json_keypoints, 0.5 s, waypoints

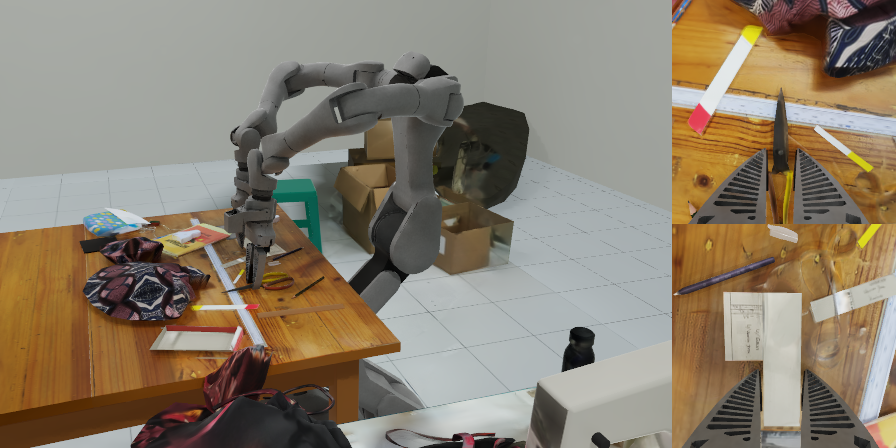R 445 -217 15, 0 0 -100, 98 18 0, 54. L 509 86 18, 14 2 -99, 15 -99 0, 35. Camera 872 1751 803, -32 -88 -34, -94 34 0
{"right": {"points": [445.2, -216.6, 135.1, 408.8, -223.5, 15.1, 481.9, -210.2, 15.2]}, "left": {"points": [492.3, 83.6, 137.1, 513.0, 59.1, 18.2, 504.7, 113.5, 18.3]}}

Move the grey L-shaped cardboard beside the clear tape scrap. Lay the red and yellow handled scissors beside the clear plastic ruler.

{"right": {"points": [443.7, -214.8, 153.2, 414.6, -219.5, 33.2, 472.6, -209.0, 33.2]}, "left": {"points": [489.5, 83.5, 149.1, 508.1, 71.5, 30.3, 503.7, 100.9, 30.3]}}
